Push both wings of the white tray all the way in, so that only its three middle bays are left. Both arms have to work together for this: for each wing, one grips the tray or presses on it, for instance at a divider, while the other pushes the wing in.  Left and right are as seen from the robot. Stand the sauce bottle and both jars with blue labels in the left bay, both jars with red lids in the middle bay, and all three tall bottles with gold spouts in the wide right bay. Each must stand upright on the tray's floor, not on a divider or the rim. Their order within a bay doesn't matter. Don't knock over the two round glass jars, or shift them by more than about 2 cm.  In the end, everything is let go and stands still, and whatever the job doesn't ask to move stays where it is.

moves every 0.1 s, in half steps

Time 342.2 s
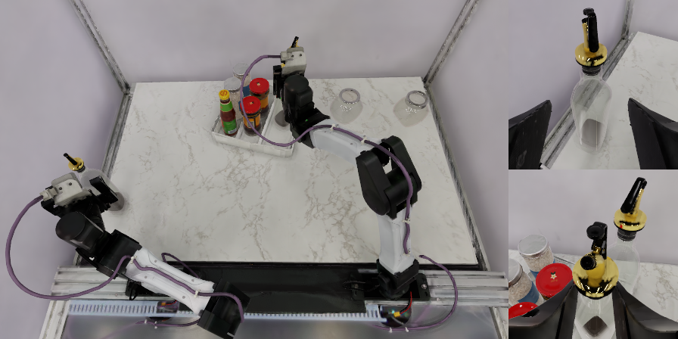C560 R513675434492502600600500508028 L384676347455500589589500545075

R500532496
R500532496
R498532497
R497522499
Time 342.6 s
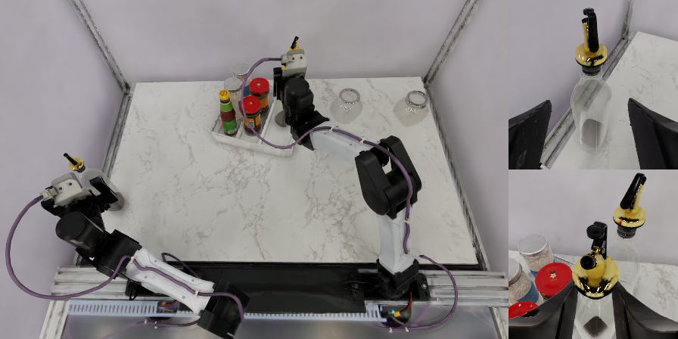C560 R513676434492501600600500508029 L384676347455500589589500545075

R497522499
R500522500
R500522500
R500522500494500497490
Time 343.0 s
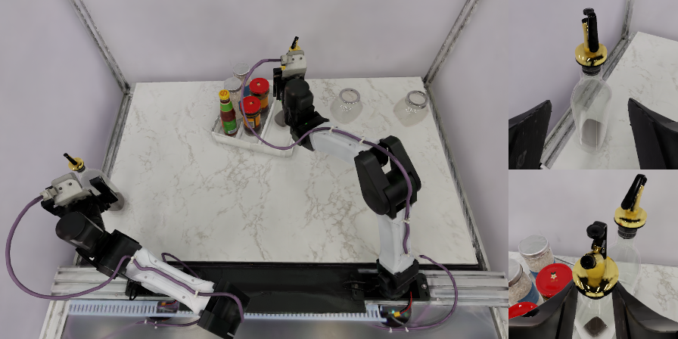C560 R513676434492500600600500508029 L384676347455500589589500545075

R500522500494500497490
R500522500494500497490
R500522500495500496490
R500520500495500496490
R499520498494500497490
R499520498494500497490
R499520498494500497490
R501520497494500497490
R502518499494500497490
R501518497495500496490
R501518497495500496490
R502518499495500496490
R502518499
R499518498
R499496498495500498526 L494502515
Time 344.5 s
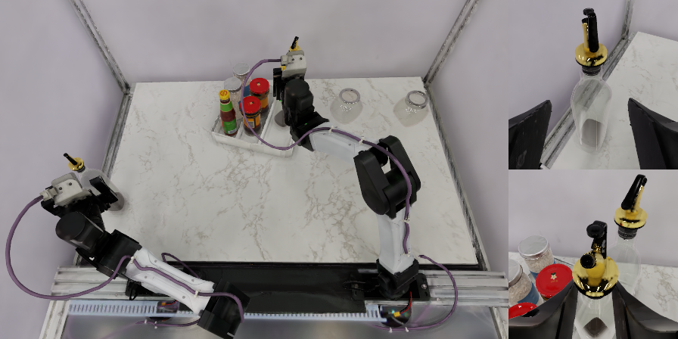C560 R513676434492499600600500508028 L384676347455499589589500545075

R500472500495500498526 L486504528
R500472500495500498527 L481506543
R500458500501500502505 L474506547
R500438488510500506500 L469502543502494503500
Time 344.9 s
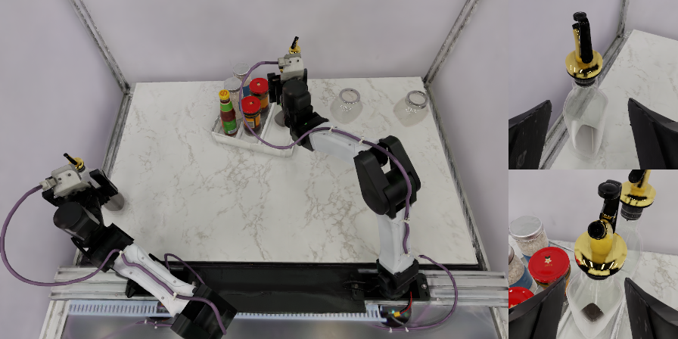C560 R514682433492509599600495508055 L382678353458502591591498542075

R500430475514500508500 L468496541504494507500
R503422457515500510500 L471492535505494509500
R509412442516502512500 L476490530505494509500
R511380439520502514500 L485488518505496509500
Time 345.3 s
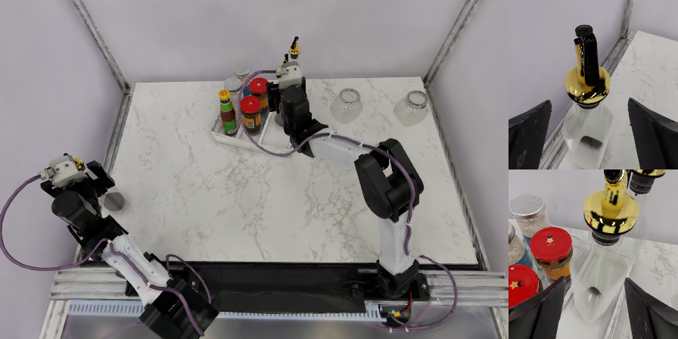C560 R513686427491513599599493510055 L378680359456503590590498544075

R512352440523504517500 L491484508505496509500
R512358461523504517530 L496484500504498507500
R519360461520504514530 L500488500503498505500
R524368461514504513522 L503490501
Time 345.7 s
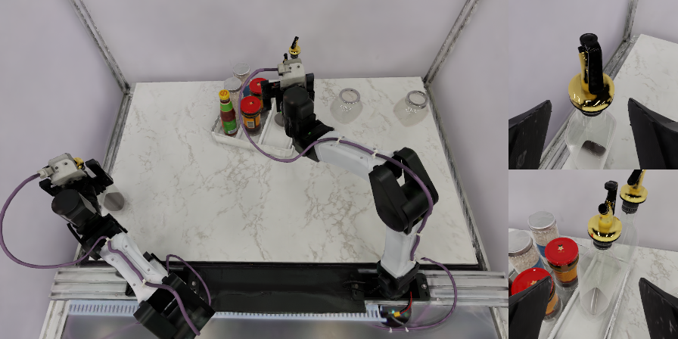C560 R513675420490508599599495510084 L377679360455502589589499545075

R551390460508502509500 L502490499
R576400459506502510500 L503494501
R570412469509500511500
R579436481506498510500
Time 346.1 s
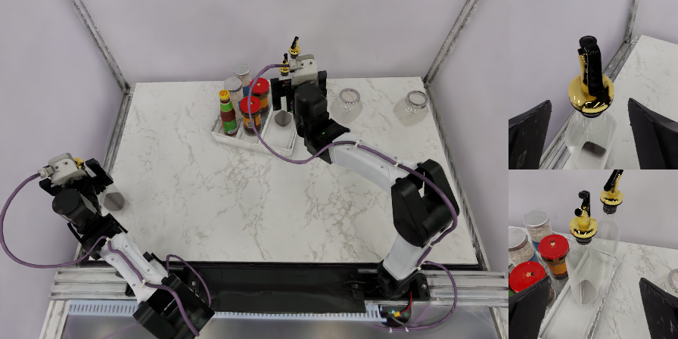C560 R520668415491510599599495509085 L377679360455501589589499545075

R582454490504496511500
R589468486500494509500
R594462483501494511500
R591448483504492511500
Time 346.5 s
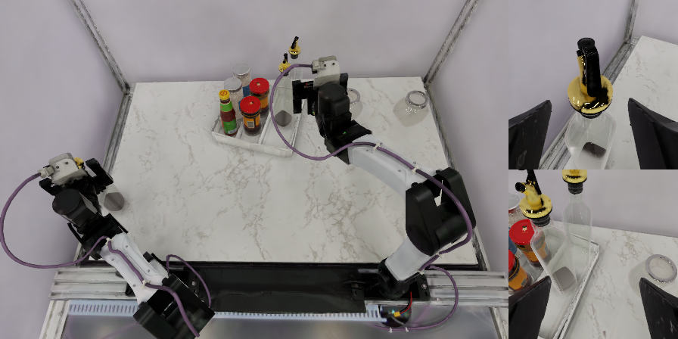C560 R535673414492518598599494509085 L377678360455501589589500545075

R586444481507490512500
R578448483506488510500
R566454483506488510500
R551454485508488509500
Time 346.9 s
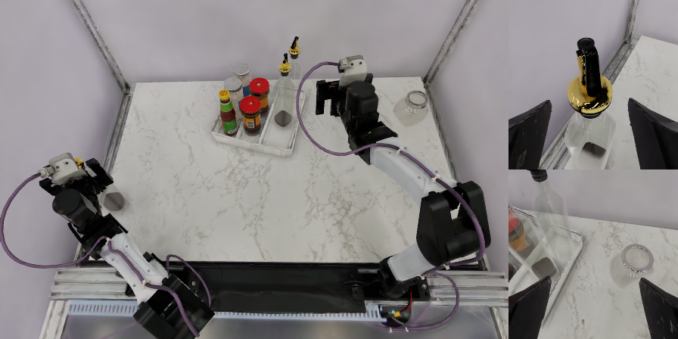C560 R548675412490522597599497511085 L377678360455501589589500545075

R539452487509490508500
R531448489511490507500
R520440491513492506500
R518438492515494506500
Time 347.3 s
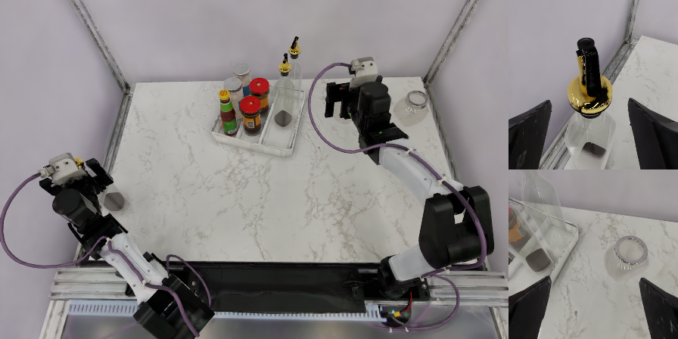C560 R553677411488525596599499513085 L377678360455501589589500545075

R518436492516496505500
R521438493516496505500
R525438495516496505500
R527438494516496505500
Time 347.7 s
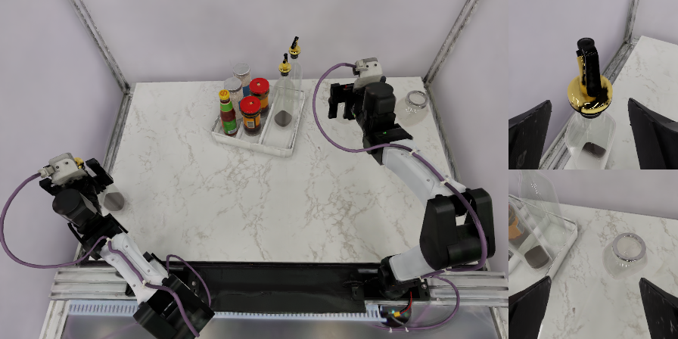C560 R555678411486527595599500514085 L377678360455501589589500545075

R525436495515496503500
R518436495517498502500
R511434496517498502500
R507432496520498503500
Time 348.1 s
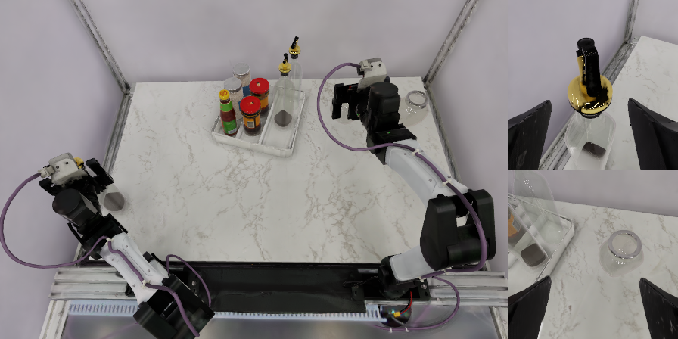C560 R557678410486528595599500514085 L377678360455501589589500545075

R507430496520498503500
R507430496520498503500
R508428498520498503500
R508434498518498504500
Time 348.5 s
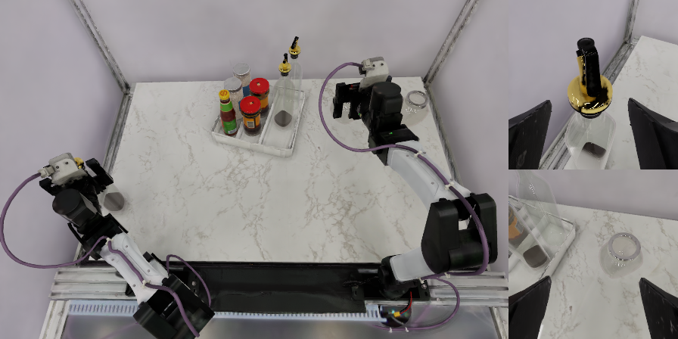C560 R558675409485525596599501515085 L377678360455501589589500545075

R505448502514500501500
R501468506510500501500
R498480508507500501500
R496484509
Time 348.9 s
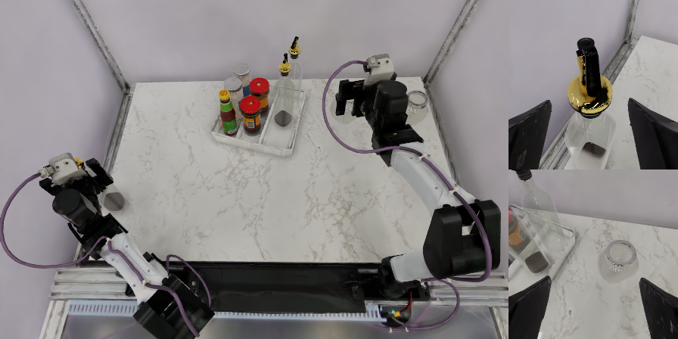C560 R558671409485521597599500515085 L377678360455501589589500545075

R498486508
R497492506
R498502504
R498510501
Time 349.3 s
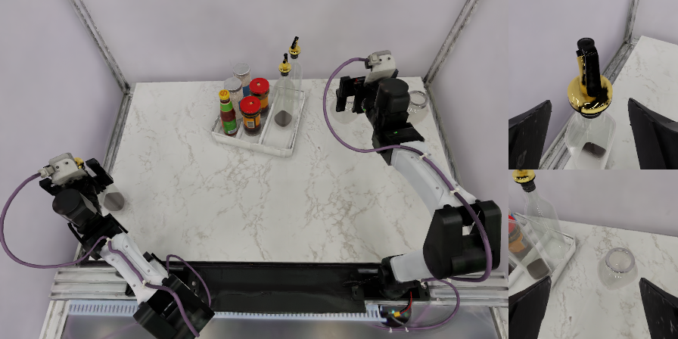C560 R558668410485518597599500515085 L377678360455501589589500545075

R498512501
R498512501
R498512501
R498512501
R500508500
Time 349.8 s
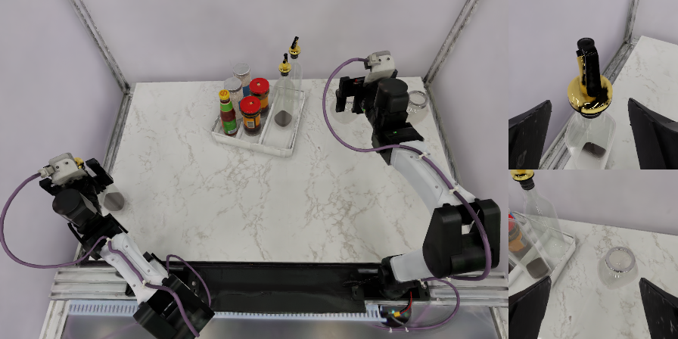C560 R558669410485519597599500515085 L377678360455501589589500545075

R500506500
R502504499
R499504498
R499504498
R499504498
R502504499
L500500500500502500460
L500500500500500500460
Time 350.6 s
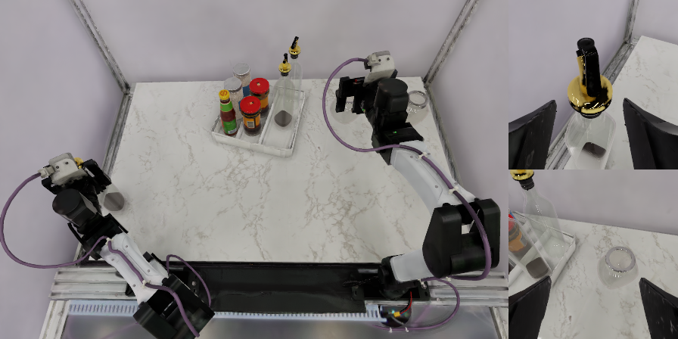C560 R558669410485519597599500515085 L377678360455501589589500545051

L499500498500500500460
L499498498500500500462
L499500498500500500467
L497500499500500500472
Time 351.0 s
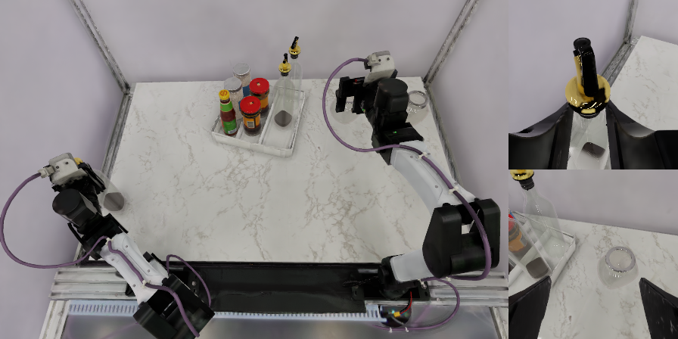C560 R558669410485519597599500515085 L377678360455501589589500545028

L500500500500500500472
L500500500500500500472
L503486501
L500476500
L500454500
L497432499
L497410499
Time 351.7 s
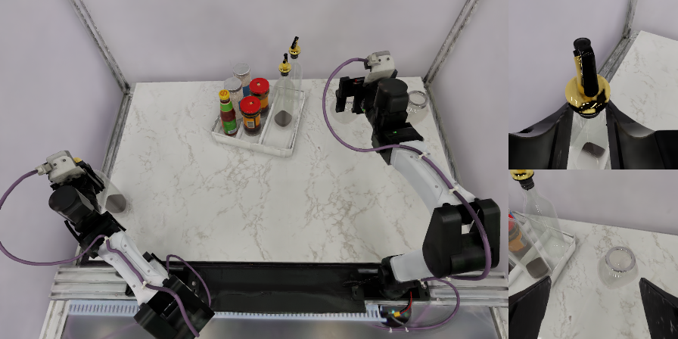C560 R558669410485519597599500515085 L377678360455507589589497545028

L498388501507500508490
L498374501512500514490
L497366502516500516490
L497386502517500518490
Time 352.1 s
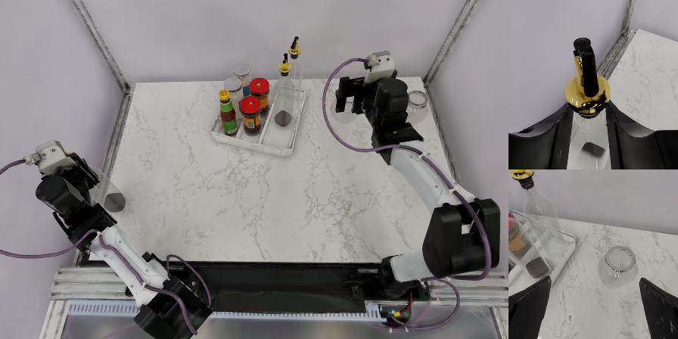C560 R558669410485519597599500515085 L377671360455511589589496545028

L499408503517500518490
L499424503517502518490
L499426503517500518490
L497422502518500520490
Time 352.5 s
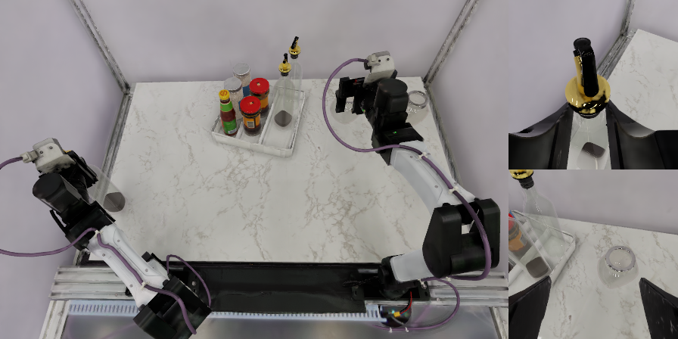C560 R558670410485519597599500515085 L378670360456512589589495545028

L498420504518500520490
L497422502518500520490
L498428504517500518490
L499446503513500515490
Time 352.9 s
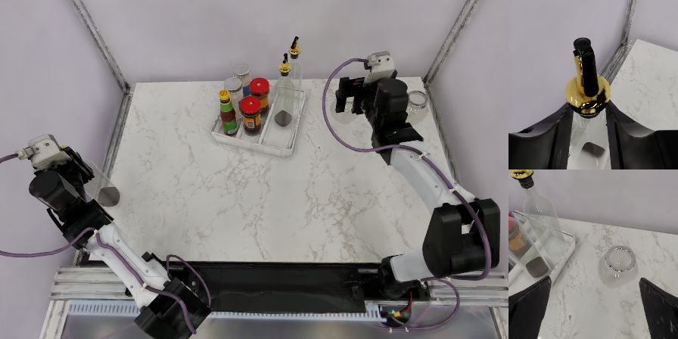C560 R558670410485519597599500515085 L377664360455506589589498545028

L499466503509500511490
L500480500507500508490
L497490499
L499496498
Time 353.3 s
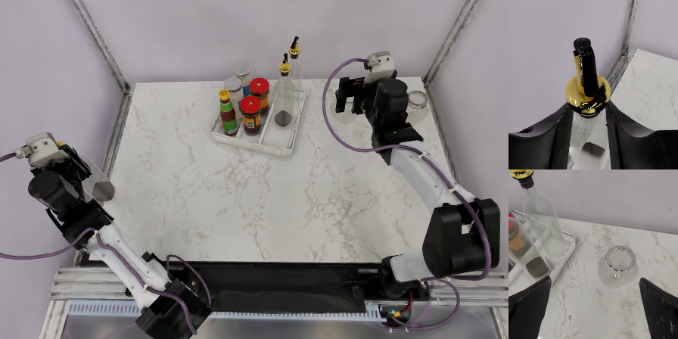C560 R558670410485519597599500515085 L377660360455501589589500545028

hold
L500506500
L500508500
L500510500
L501510502
L501510502
L501510502
L498510501
L500508500
L500508500
L500508500
L500508500
L518508508498504497490
L538506515498508497490
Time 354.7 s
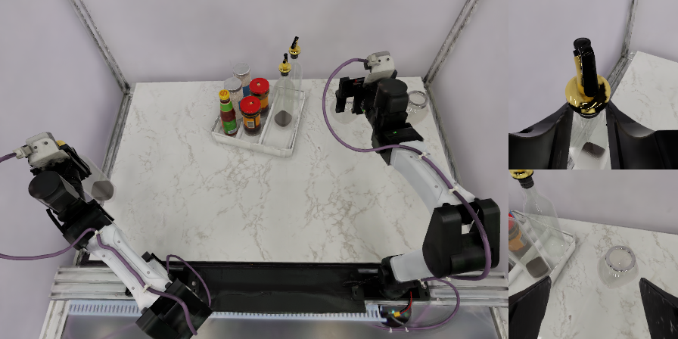C560 R558670410485519597599500515085 L378659361456500590590500544028

L564504524499512498490
L581504525496514498490
L576508521495510496490
L569514521493506495490
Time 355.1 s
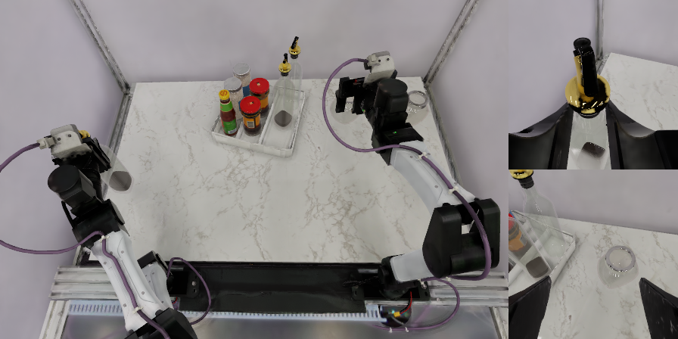C560 R558670410485519597599500515085 L392658366468498595595501532028

L563516522493502495490
L563512522494500497490
L566506523495502498490
L563502522496500498490
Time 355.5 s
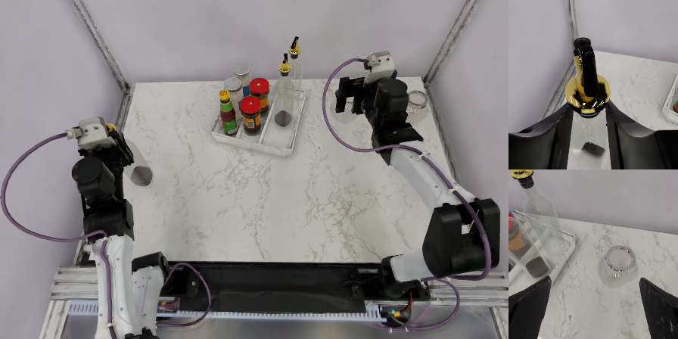C560 R558670410485519597599500515085 L407659371478500598598500522028

L558500522497498499490
L559496524497500499490
L560488525500500500490
L561476527504500500490
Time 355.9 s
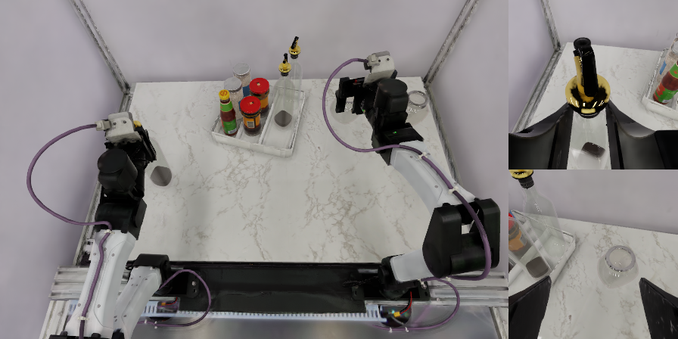C560 R558670410485519597599500515085 L421663375485505599599502514028

L564466528509500500490
L567456529511502499490
L564446528512502498490
L567442529514502497490
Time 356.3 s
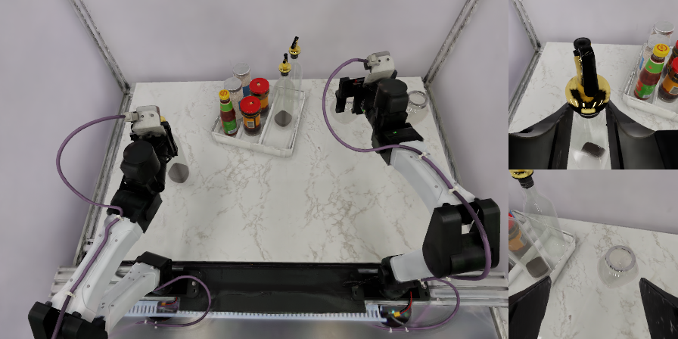C560 R558670410485519597599500515085 L434664380493507600600503507028

L569444528514504497490
L573450528513506495490
L574454529511506496490
L575454531510506497490
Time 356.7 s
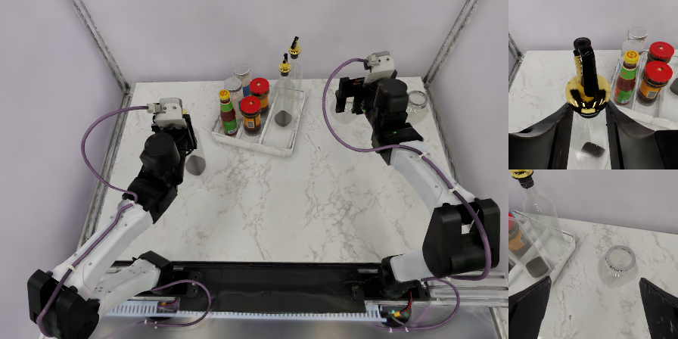C560 R558670410485519597599500515085 L447663384500505600600503500028

L577454530509508495490
L578454532510508494490
L581454532510510494490
L581456532509510495490
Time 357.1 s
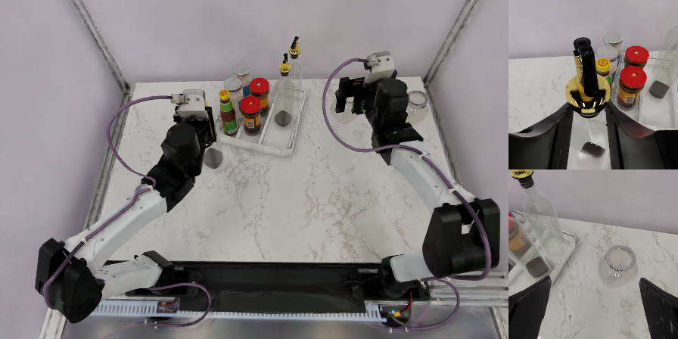C560 R558670410485519597599500515085 L461662389507505600600503492028

L582456536509512495490
L582456536509512495490
L583456538509512495490
L584458539509514495490
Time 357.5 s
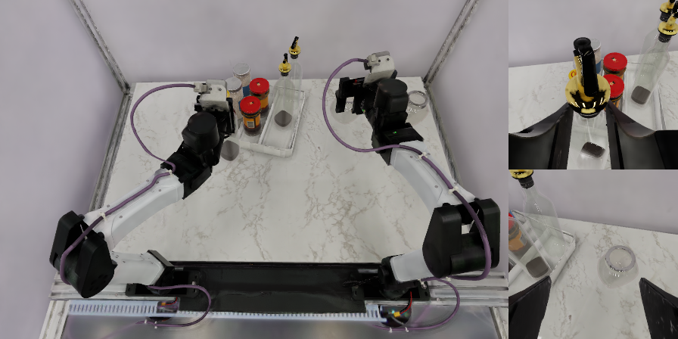C560 R558670410485519597599500515085 L473661395514505599599503486028

L587458540509516495490
L587456540509518495490
L588458542507518496490
L591456543506520494490
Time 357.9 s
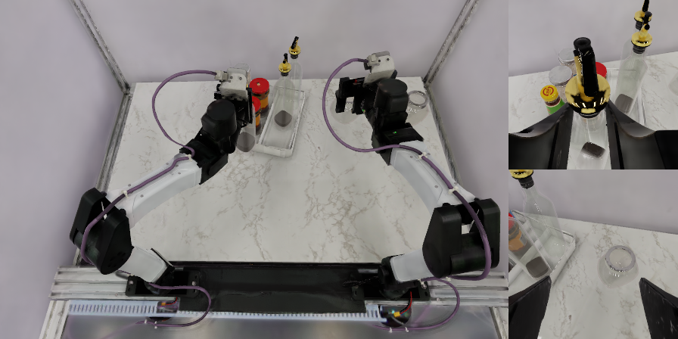C560 R558670410485519597599500515085 L486661402521505598598502479028

L591458543506520494490
L591464543507522496490
L591470543505522497490
L585474541505522497490
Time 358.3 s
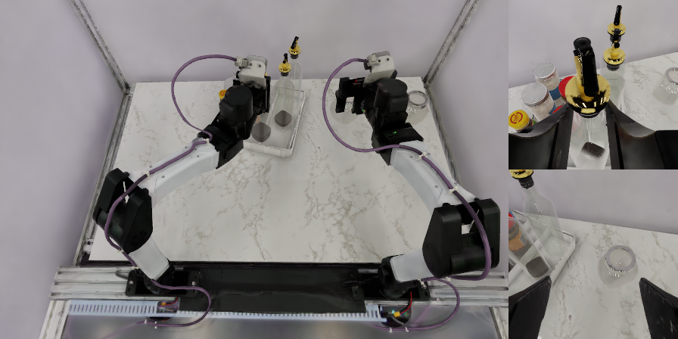C560 R558670410485519597599500515085 L498661411529504595596502471028

L575482535505520497490
L564490528505518497490
L543486515507512496490
L526474506506508494490
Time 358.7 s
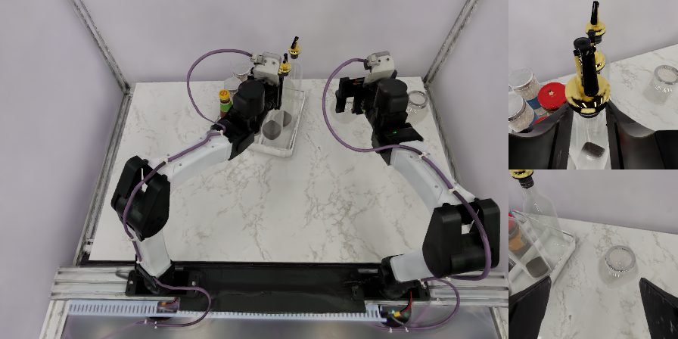C560 R558670410485519597599500515085 L506666415536506593593502464028

L513458499508504493490
L508448498509502492490
L508448498509502492490
L508448498509502492490
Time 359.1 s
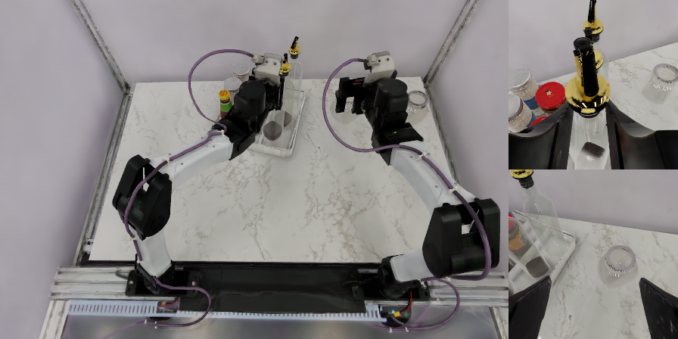C560 R558670410485519597599500515085 L507665415537506593593502463028

L508472498509502492490
L505504497506502494490
L502542496
L500572496
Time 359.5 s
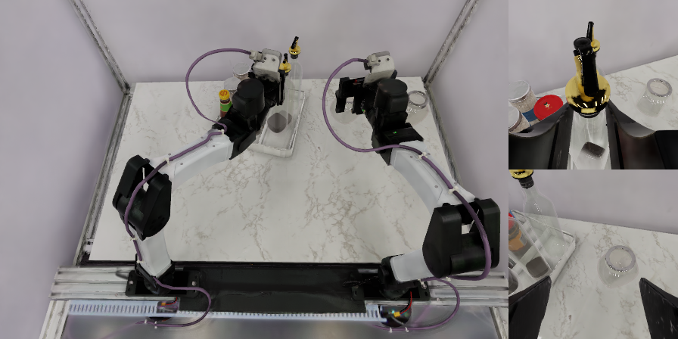C560 R558670410485519597599500515085 L508661416537499593593500463028

L500580496496500505490
L501584497494500506490
L501576497496500505490
L498570497
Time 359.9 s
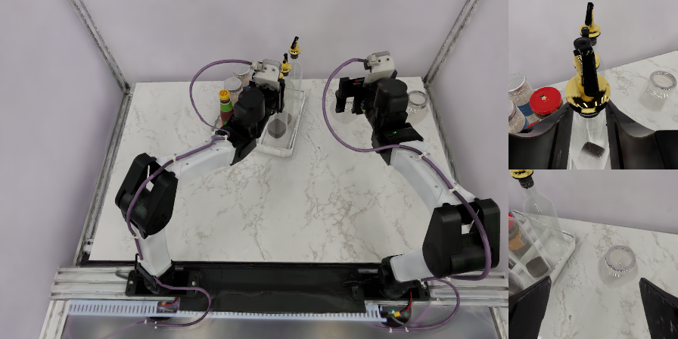C560 R558670410485519597599500515085 L508668416537499593593500463028

L498566497
L500562496496500505490
L498560497496500505490
L497558495496500505490
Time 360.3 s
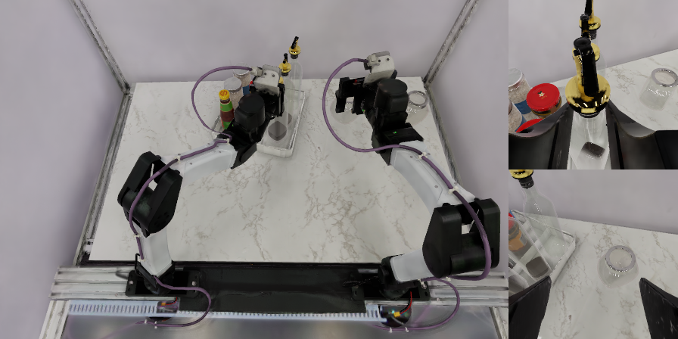C560 R558670410485519597599500515085 L508672416537498593593499463028

L497560495494500506490
L497562495494500506490
L497560495494500506490
L497556495492500507490
